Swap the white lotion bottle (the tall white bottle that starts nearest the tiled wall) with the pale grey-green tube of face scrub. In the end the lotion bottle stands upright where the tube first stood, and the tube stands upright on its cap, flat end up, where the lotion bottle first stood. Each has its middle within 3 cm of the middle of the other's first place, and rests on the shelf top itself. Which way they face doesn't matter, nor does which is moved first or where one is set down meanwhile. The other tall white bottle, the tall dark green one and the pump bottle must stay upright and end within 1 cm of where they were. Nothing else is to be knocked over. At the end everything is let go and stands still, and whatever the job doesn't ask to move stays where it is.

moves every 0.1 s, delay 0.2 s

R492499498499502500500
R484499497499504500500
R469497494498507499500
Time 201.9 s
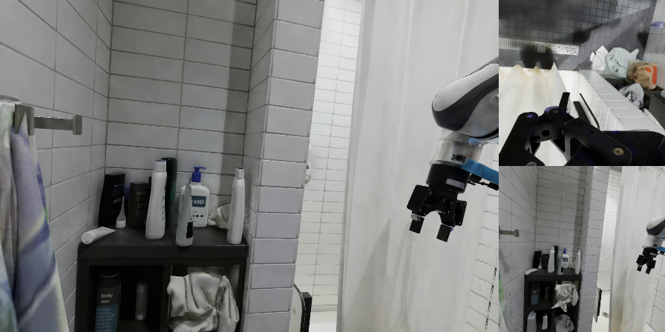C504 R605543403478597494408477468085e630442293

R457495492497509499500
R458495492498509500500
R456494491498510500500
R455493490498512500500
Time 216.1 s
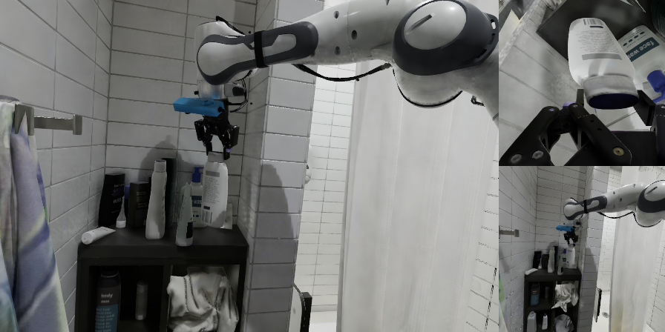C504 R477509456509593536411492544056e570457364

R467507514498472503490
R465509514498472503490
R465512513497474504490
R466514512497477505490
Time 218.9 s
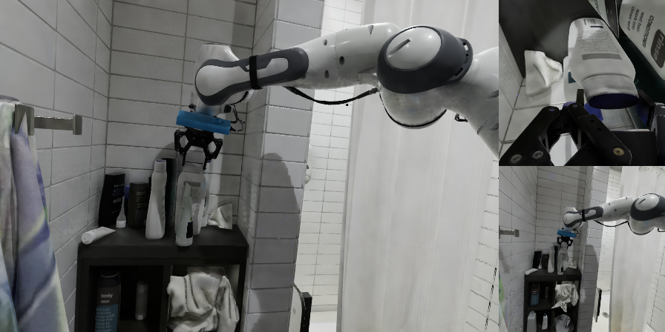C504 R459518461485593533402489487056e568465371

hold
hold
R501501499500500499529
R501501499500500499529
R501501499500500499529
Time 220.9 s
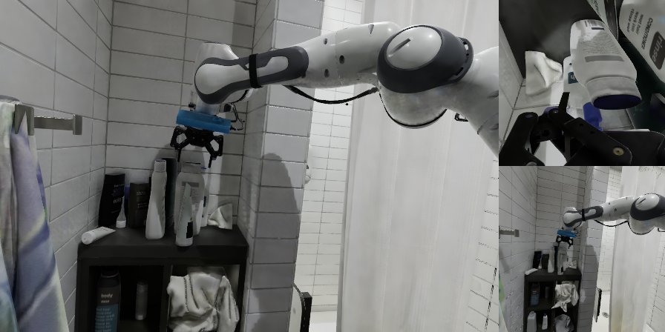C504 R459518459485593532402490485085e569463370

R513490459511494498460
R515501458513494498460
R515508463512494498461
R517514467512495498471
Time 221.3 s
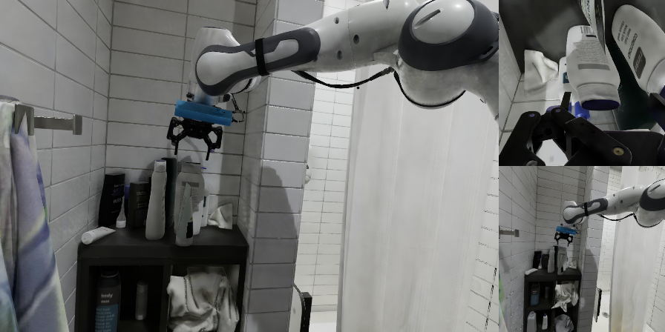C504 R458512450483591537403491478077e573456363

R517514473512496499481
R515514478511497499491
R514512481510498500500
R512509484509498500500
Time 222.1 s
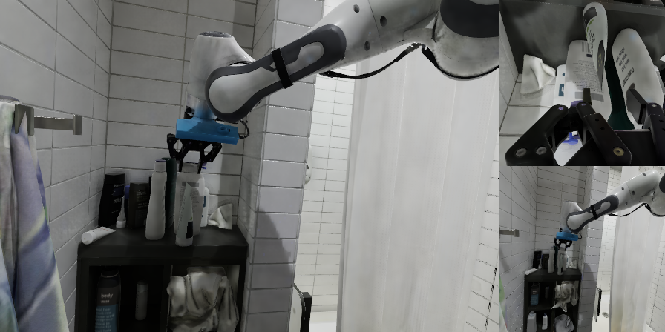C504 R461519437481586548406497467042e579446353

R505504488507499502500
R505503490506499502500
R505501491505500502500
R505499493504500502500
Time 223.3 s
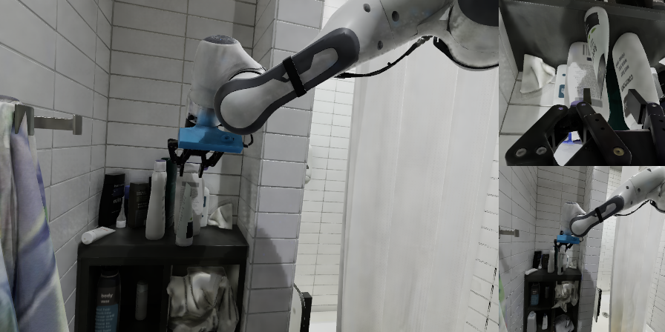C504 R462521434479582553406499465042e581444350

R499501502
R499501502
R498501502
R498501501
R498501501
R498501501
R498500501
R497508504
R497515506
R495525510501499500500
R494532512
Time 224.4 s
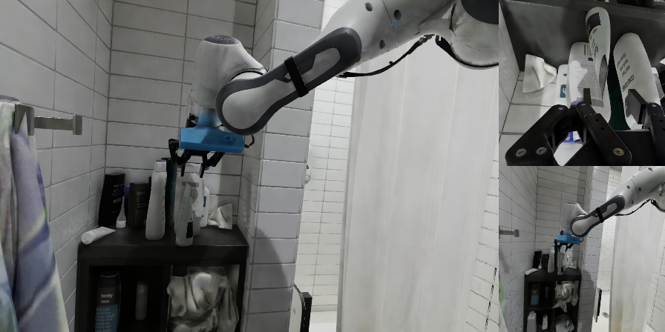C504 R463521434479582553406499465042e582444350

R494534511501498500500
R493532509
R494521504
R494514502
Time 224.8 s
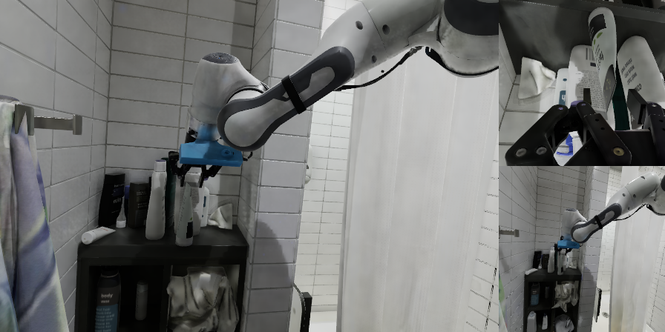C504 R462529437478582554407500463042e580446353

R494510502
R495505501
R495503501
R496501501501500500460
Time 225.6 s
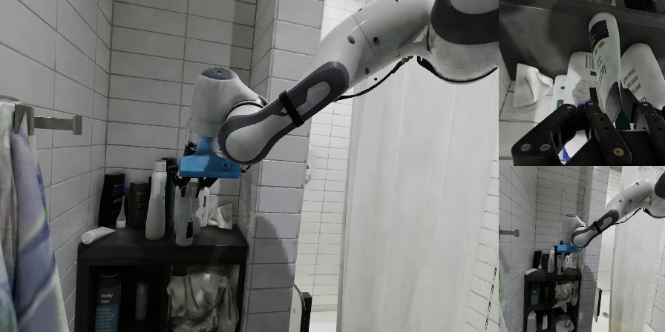C504 R462535438478581554407500462024e578448356

R496500501500500500491
R497500501500500500493
R498500501500500500493
R500500500500501500493
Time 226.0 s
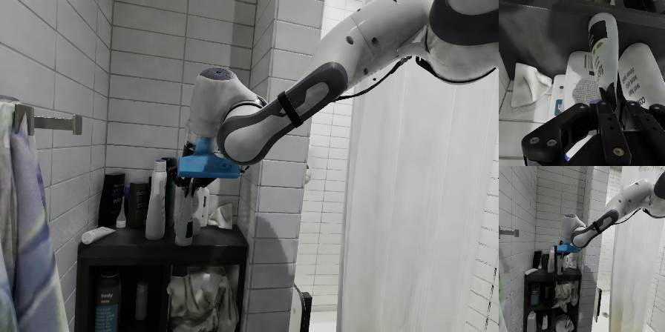C504 R461535438478581554408500462008e577448356

hold
hold
hold
hold
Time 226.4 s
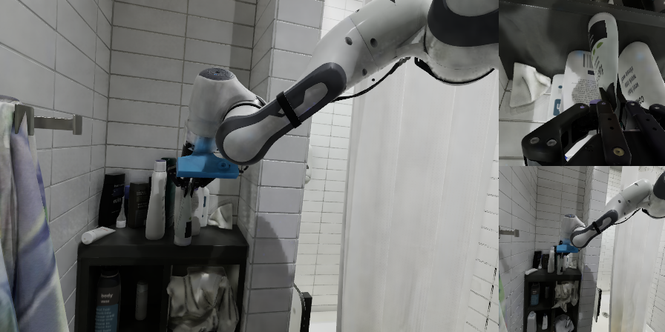C504 R460535438478581554407500462008e577448356

R501496500
R501492500
R501485500
R501479500
R502481499
R503485497
R504490495
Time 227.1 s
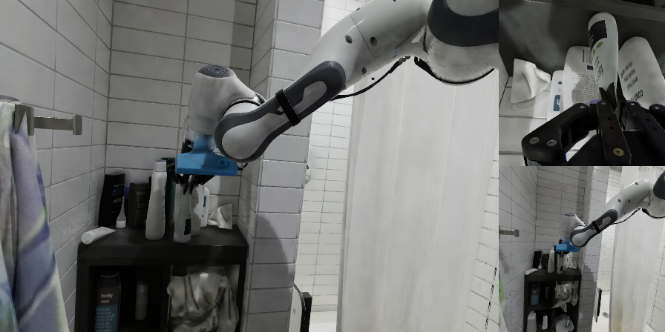C504 R460533439478581555407499463008e577448356

R505493494
R505494494
R504496496
R504499497
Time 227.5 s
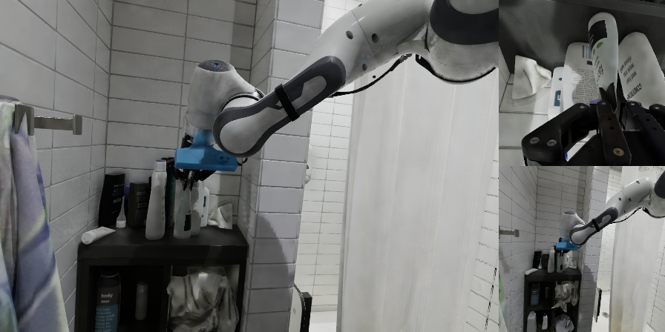C504 R460530439478581555407499464008e577448355

R504501499
R503503499
R503503500
hold
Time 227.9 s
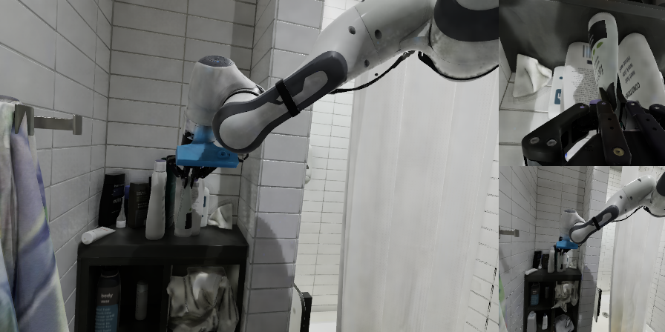C504 R460529438478581554407500463008e578447354

hold
hold
R498498500
R498499500
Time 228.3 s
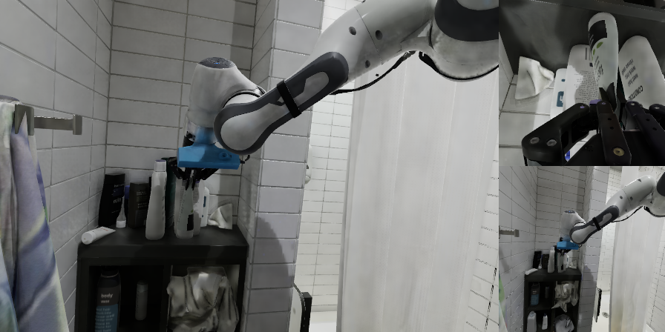C504 R461530438479582554407501463008e578447354

R498499500
hold
hold
hold
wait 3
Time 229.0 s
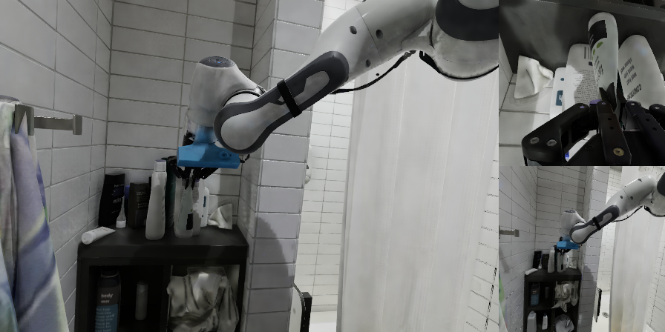C504 R461529438479581554407500463008e578447354

hold
R505500501500503500493
R511498501500507500493
R522495502500514500493
R531492503500521500493
R538490505500526499493
R541488507501528499493
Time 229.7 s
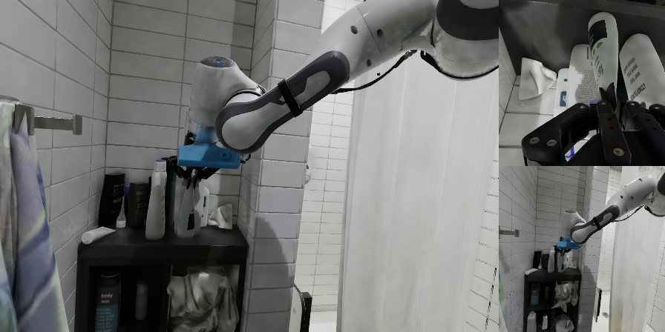C504 R463529439481582555405499468008e579447354

R540489509501529499493
R539490511501530499493
R537492514501530500493
R535493516501530500493
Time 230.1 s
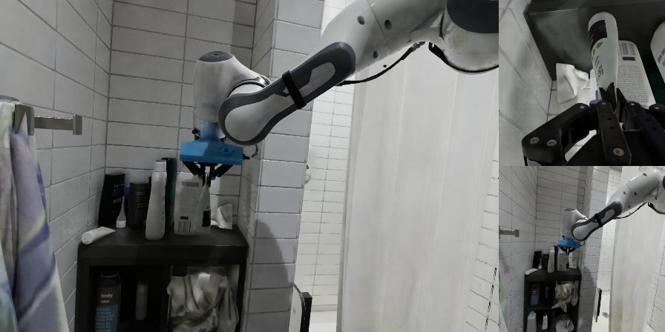C504 R474527442495582557400500492008e580445351

R533497518501529500493
R530501519500528500493
R518503514500521500493
R512509513500518500493
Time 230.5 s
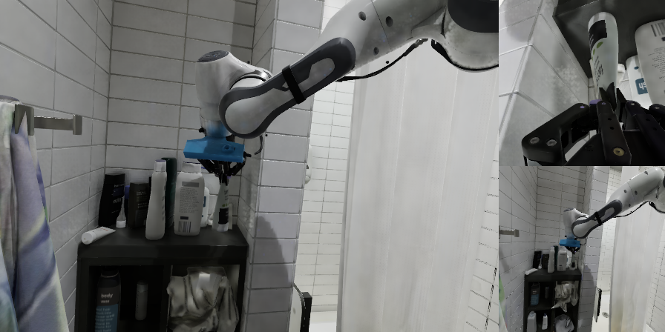C504 R486525447511581557402501518008e580445351

R509513511500516500493
R507513509501514500493
R504514508501512500493
R502513506501510500493
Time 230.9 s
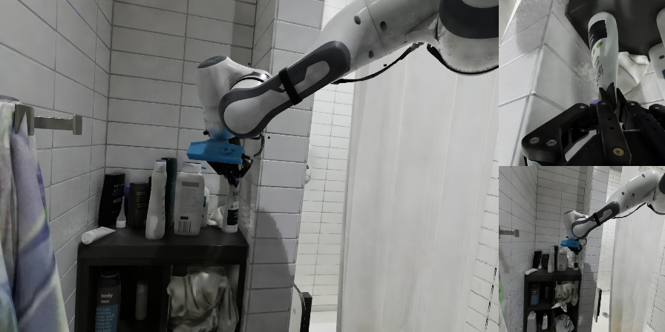C504 R492528451519582554406501533008e579446353

R500511505501508499493
R500510505501507499493
R499507505501506499493
R498507505501506499493
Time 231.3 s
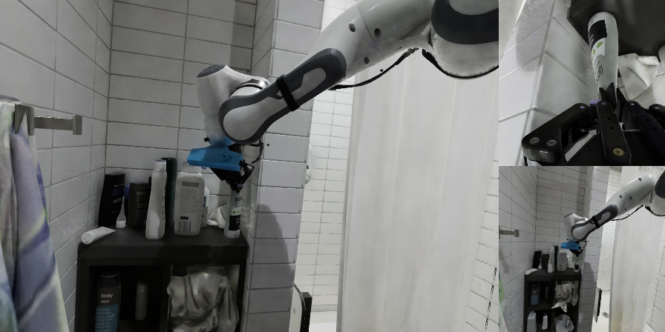C504 R494532452522582553408500538008e578447354

R497507504501505499493
R497508504502505499493
R497506504502504499493
R497504504502504499493
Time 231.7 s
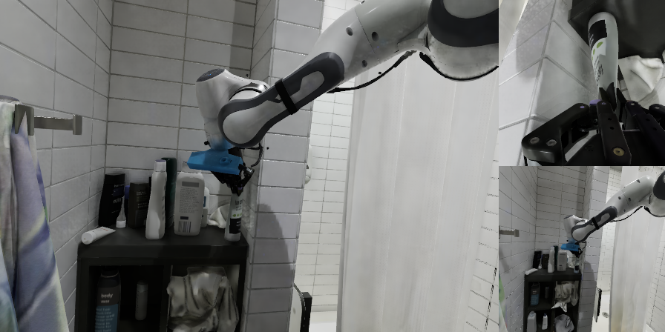C504 R494533452523582552408500540008e577448355

R497502504502504499493
R497501505502504499493
R497501504502504499493
R496501504502504499493
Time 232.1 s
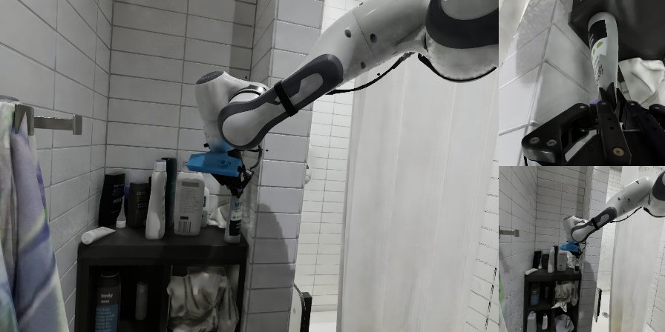C504 R494535452523583551409500540008e577448355

R497501504502503499493
R497501503
R498501503
R500501503
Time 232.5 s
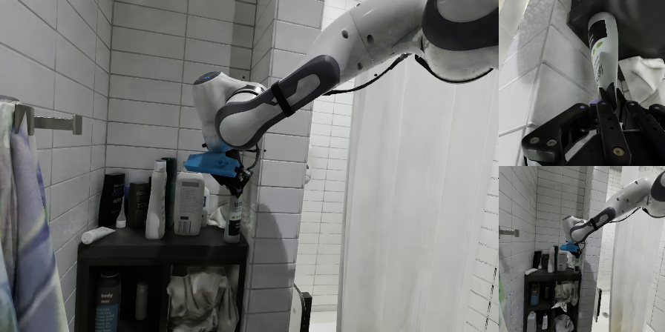C504 R494535452525582552410500543008e576449355

R501501502
hold
hold
hold
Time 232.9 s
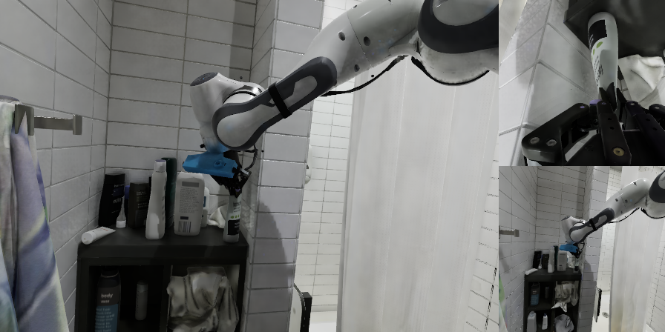C504 R493535453525581552410500544008e575450356

hold
R501501500500500500521
R501501499500500500521
R501501499500500500520
R501500499500500500510
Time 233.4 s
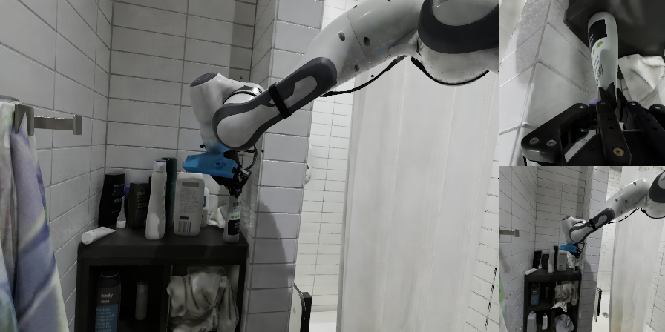C504 R493535453525581552410500544013e575450356

hold
hold
hold
hold
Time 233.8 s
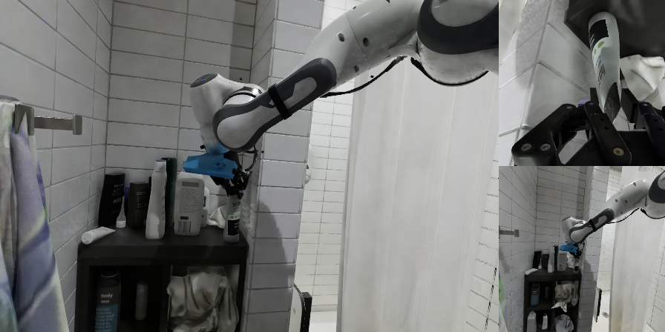C504 R493535453526581552410500544029e575450356

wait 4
R500491498500498500500
R499483497
R498472496500495500500
R496463494499493500500
R493454493498489500500
R490449491497487500500
R482450493497484501515
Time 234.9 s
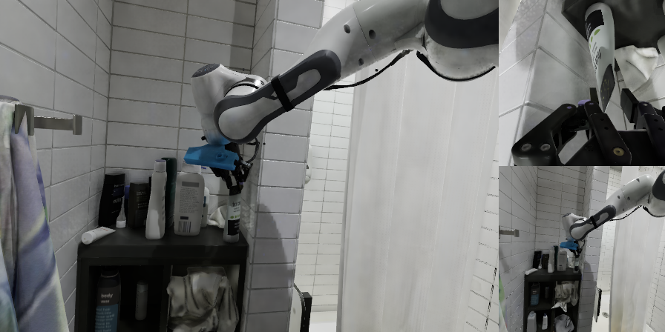C504 R492528453523580555409498541029e576448354

R475454495496481502515
R465466500496479502540
R456477505495477503540
R461488507496481503540
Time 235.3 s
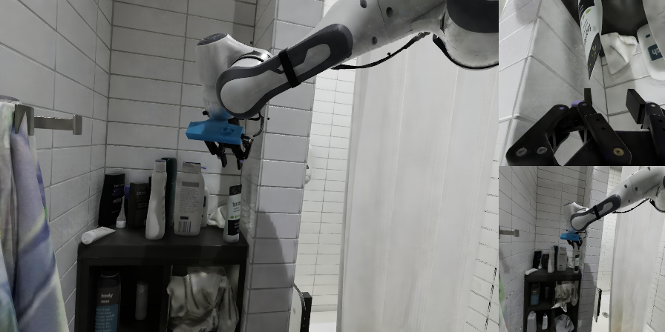C504 R488512451515580558404498528042e579445350

R456496510496481503534
R454501511496482503525
R453503511495483502515
R456504511495485502506
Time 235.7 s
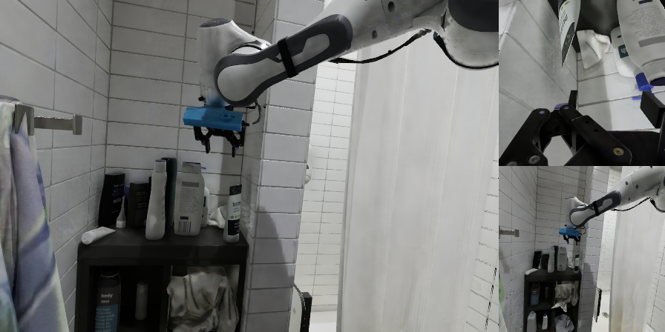C504 R479506452503580560401496511074e579445350

R460504511496487502500
R464504510496489502500
R469504509496490502500
R473503507496491502500
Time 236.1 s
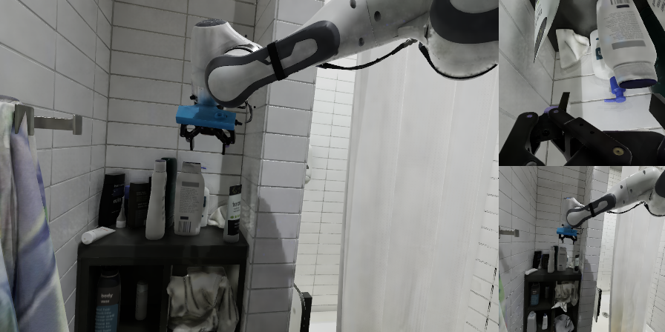C504 R469507453496581559400496499085e576448354

R476502506497492502500
R478502505497493502500
R478503504497493502500
R478503504497493502500
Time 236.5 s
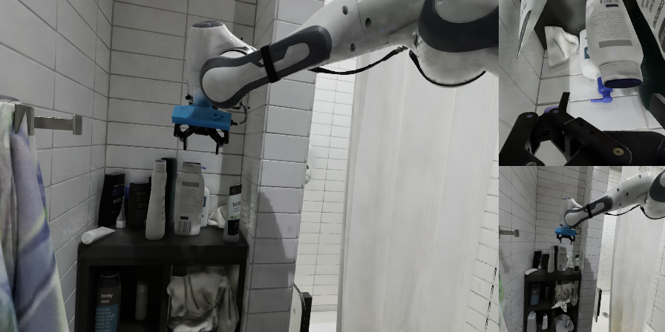C504 R465507454493581558400496494085e574450356

R479503504497493502500
R482503504497494502500
R485503503497495501500
R487503502497496501500
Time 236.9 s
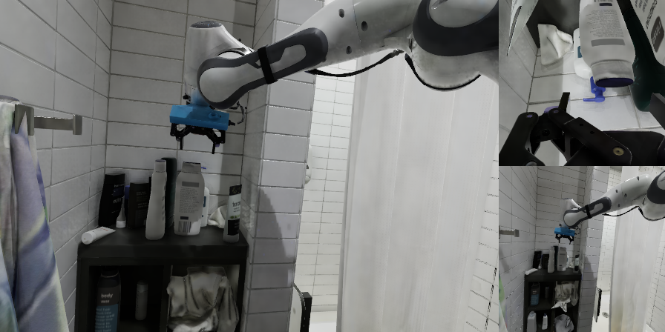C504 R462507455491581558401495491085e573451357

R488503501497496501500
R488503501497497501500
R489503501497497501500
R490503501497497501500
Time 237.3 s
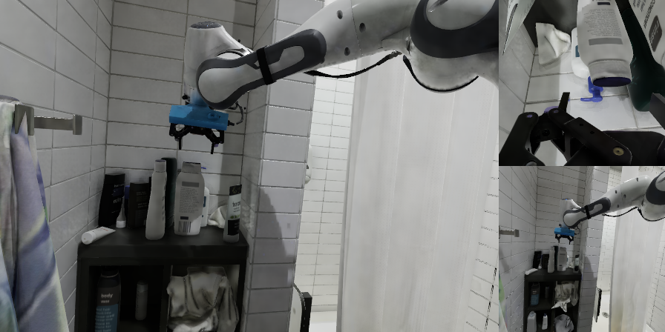C504 R461507455490581558401495490085e572452358

R493502502498498501500
R496501501
hold
hold
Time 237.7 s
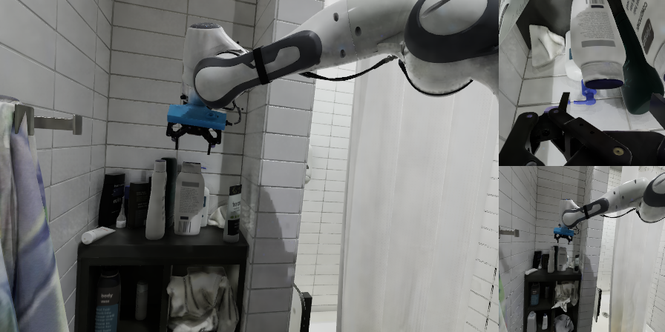C504 R458508455488582555401494487085e571454359

hold
R502499499
R502500499
R502500499
R502500499
R502500499
R502500499
R502500499
R502505504
R502511508500499499500
R502519513499498498500
R500526518499498498500
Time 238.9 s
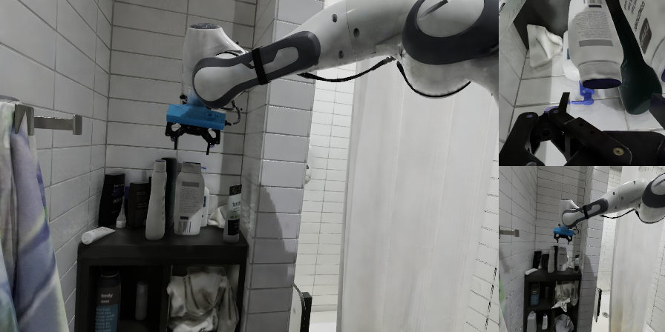C504 R458508455487583555401493487085e570454359

R499528519
R496527518500498499500
R496521515
R495515513
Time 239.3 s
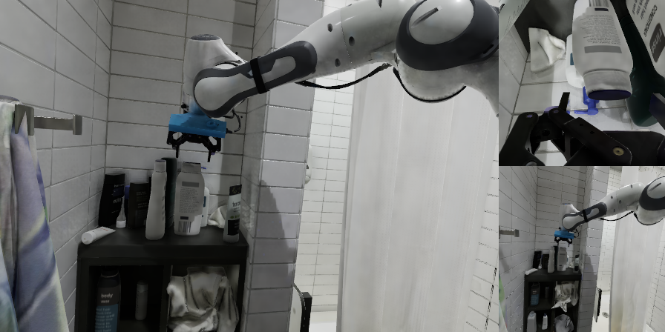C504 R459515458488584553401495486085e570456361

R496507511
R497502510
R497500509502498500460
R497499509502499500460
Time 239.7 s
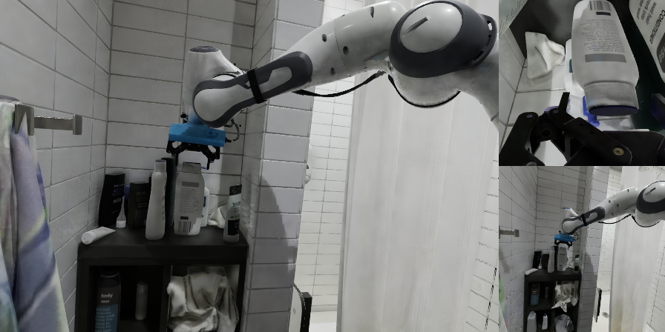C504 R458520460488584552401496485085e568458363

R498500507502499500460
R498501505502499500460
R498501503502500500460
R499501502501500499460
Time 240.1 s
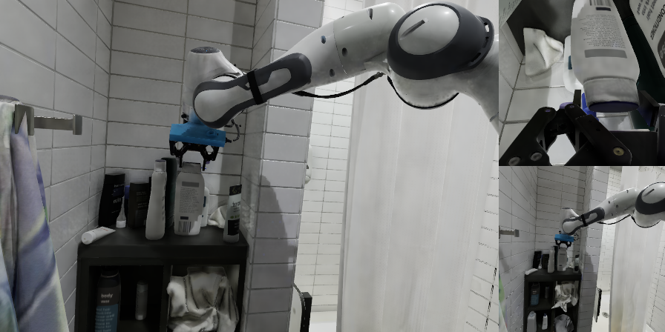C504 R458519461488584553401495484061e568458364

R500501501501500499460
R500501501501500500460
hold
hold
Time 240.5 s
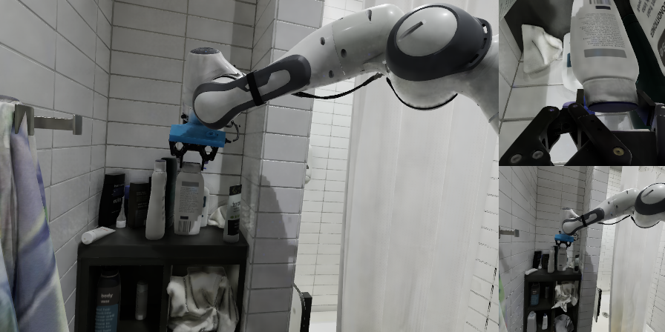C504 R457519462487583554401495483056e568459364

hold
R501501499
R501498499
R501494499
R501487499
R501480499
R501480499
R501481498
R502484497
R502486496
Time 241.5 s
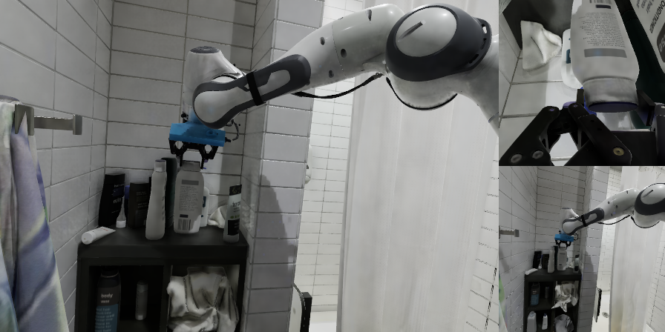C504 R457518463487582555402495483056e568459364

R503487496
R503487496
R502488496
R502491496
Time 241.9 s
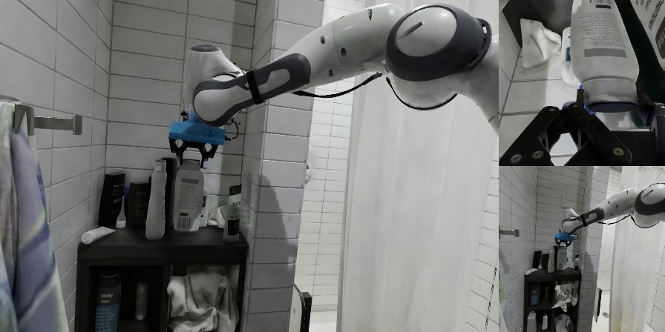C504 R457516463487582555401495484056e568459364

R502495495
R502499496
R502501497
R501502498
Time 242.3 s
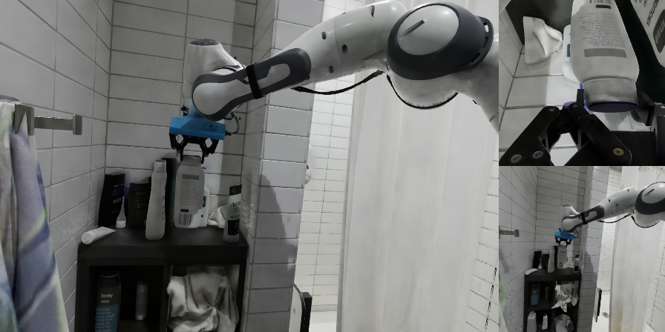C504 R457514462487583555401496484056e568459363

R501502499
R501502499
R501502499
R501502499
hold
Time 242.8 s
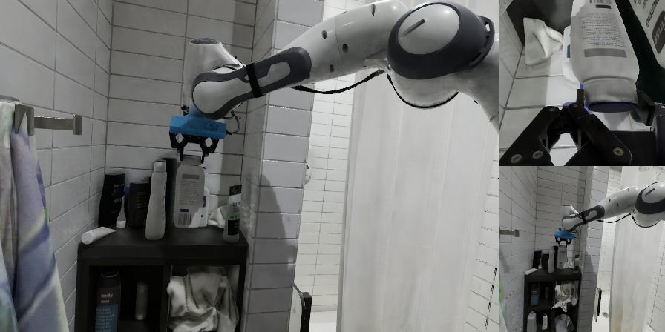C504 R457514462487583554401496484056e568458363

hold
hold
hold
hold
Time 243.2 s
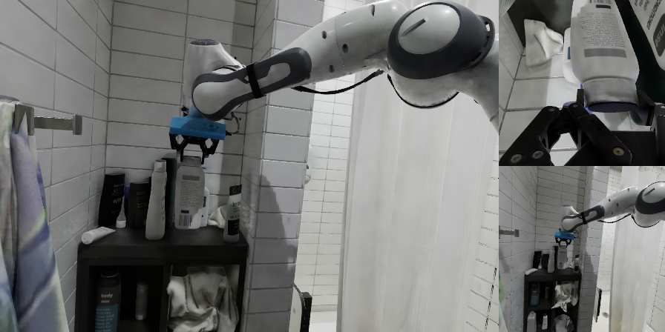C504 R457514462487583554401496483056e568458363

hold
hold
hold
hold
hold
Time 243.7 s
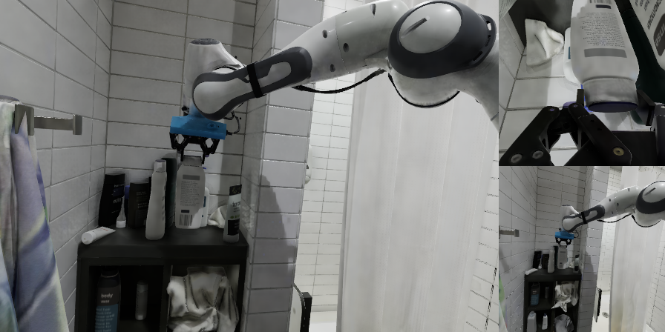C504 R458514462488583554401496484056e568458363

hold
hold
hold
hold
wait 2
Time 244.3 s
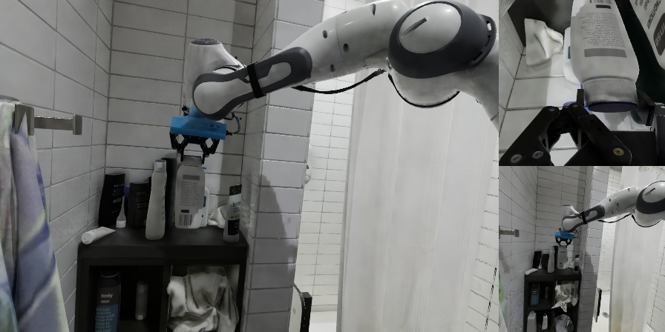C504 R457514462487583554402496483056e568458363

R503496494
R506493488500500499490
R510488477500499499490
R512485468499498500490
R512488463
R512493462500498500490
R508505468
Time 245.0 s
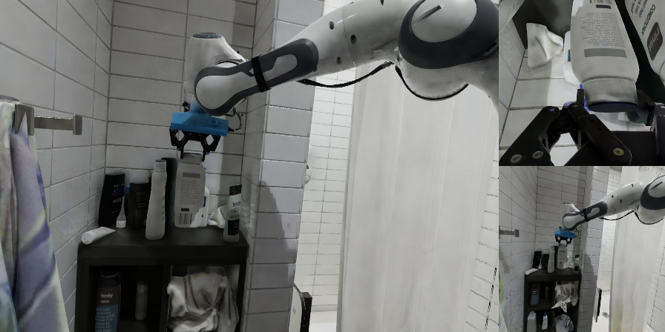C504 R458511456486583554402495481056e571454360

R504513476
R502516484
R500516492
R499513496
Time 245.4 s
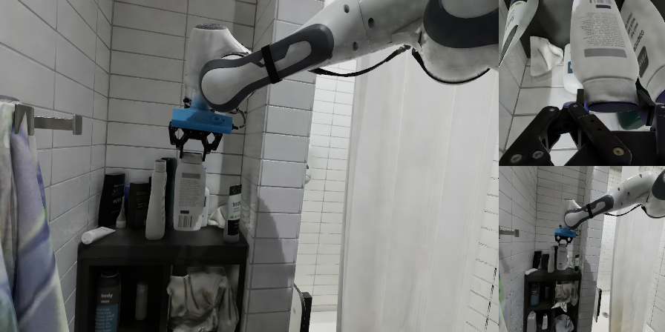C504 R460512447485583553402496479056e575449355

R499509499
R498507500
R498505502
R498505503503501500490
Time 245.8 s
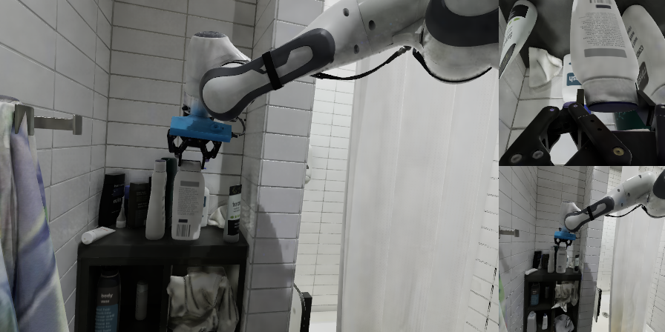C504 R460517445485584552402495479056e575449354

R498506504503501500490
R498505504503502499490
R499502505503502499490
R499501506503502499490
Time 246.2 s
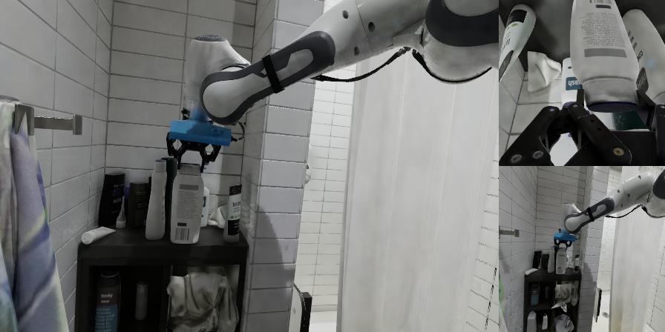C504 R460519444484584551402495479056e575449354

R499501506503501499490
R499501506503501499490
R499501506503501499490
R498501505
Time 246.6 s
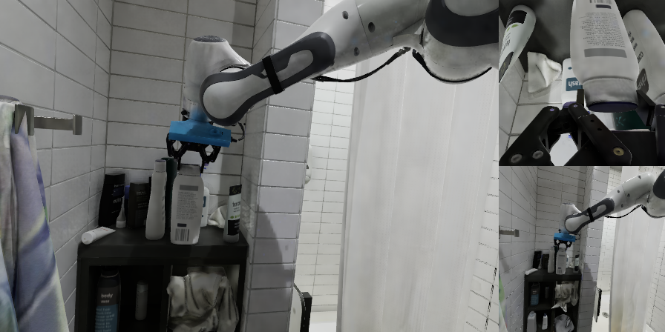C504 R460519444485584552402495479056e575449354

R498501504
R497501503
R498501503
R498501503
